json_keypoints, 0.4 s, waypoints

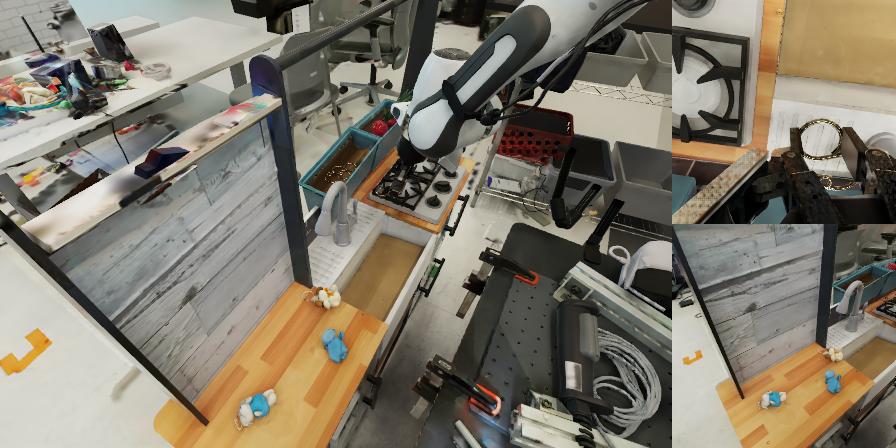R 625 -233 242, 18 0 -98, -24 97 -4, 34. Camera 346 403 800, 42 -56 -71, -80 -60 0
{"arm": {"points": [602.9, -233.2, 360.2, 631.2, -259.1, 243.3, 618.1, -206.4, 241.0]}}

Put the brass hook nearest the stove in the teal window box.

{"arm": {"points": [624.2, -264.0, 439.1, 668.6, -269.3, 327.3, 662.2, -250.2, 325.7]}}
